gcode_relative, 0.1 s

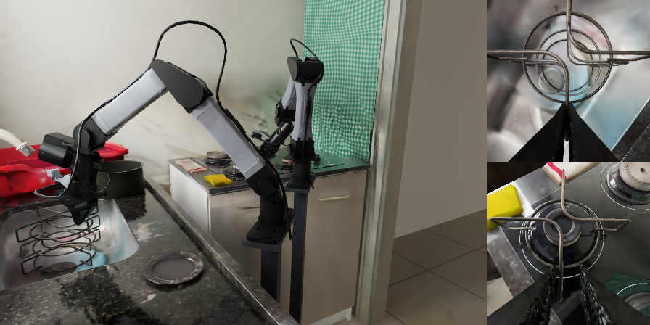R 210 -380 38, 62 8 -78, 15 -99 2, 34. L 481 331 7, 35 -6 -93, -16 -99 1, 5. Camera -186 922 348, 33 -91 -23, -94 -34 0

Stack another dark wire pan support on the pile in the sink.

T1 G91 G1 X0.0 Y1.0 Z-0.2 A0.4 B0.2 C0.1 S33.9
T2 G91 G1 X0.0 Y0.0 Z0.0 A0.0 B0.0 C0.0 S0.0
